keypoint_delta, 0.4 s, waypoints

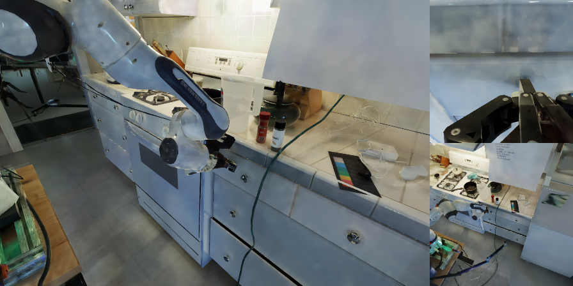R 79 469 691, 57 54 62, 73 1 -68, 0. Camera 565, 1 48 88, 100 -2 0

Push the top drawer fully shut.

R514506509498500503505500497
